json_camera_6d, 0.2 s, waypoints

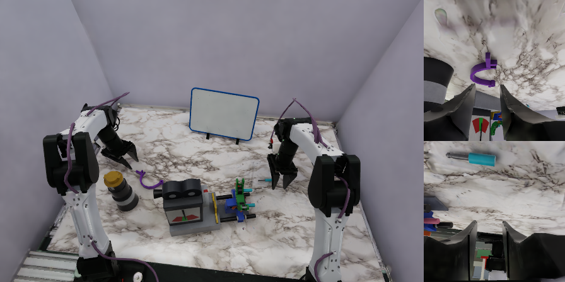R 253 162 828, -10 78 62, 99 3 13, 36. L -320 87 874, 14 68 72, 46 -69 56, 35. Camera 810, 3 -63 -78
{"right": {"position": [0.253, 0.162, 0.828], "rotation": [-0.084, -0.625, 0.776, 0.991, 0.029, 0.130], "gripper": 0.036}, "left": {"position": [-0.320, 0.087, 0.874], "rotation": [-0.879, -0.250, 0.406, 0.456, -0.691, 0.561], "gripper": 0.035}}

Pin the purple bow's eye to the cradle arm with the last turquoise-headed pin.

{"right": {"position": [0.253, 0.156, 0.826], "rotation": [-0.319, -0.671, 0.669, 0.919, -0.046, 0.392], "gripper": 0.037}, "left": {"position": [-0.320, 0.087, 0.874], "rotation": [-0.880, -0.253, 0.403, 0.456, -0.689, 0.563], "gripper": 0.034}}
